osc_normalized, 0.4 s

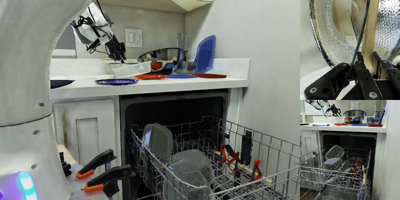R 574 694 99, 64 14 -75, 73 16 66, 20. Camera 2 -328 93, 59 78 -20, 80 -60 0

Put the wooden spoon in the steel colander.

[0.000, 0.000, 0.006, -0.003, 0.004, 0.008, 0.12]
